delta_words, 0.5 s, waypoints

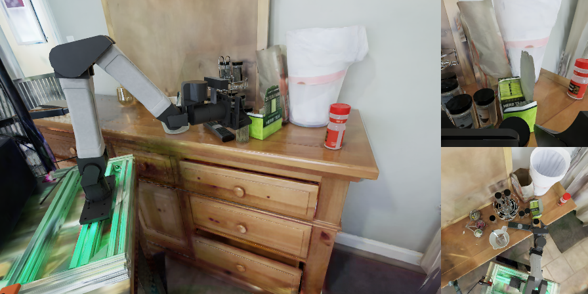R 57 263 685, 83 10 55, 56 0 -83, 64. Camera 340, -3 47 88, 100 7 0

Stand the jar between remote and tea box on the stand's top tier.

R right 0 tipaway 0 close 55
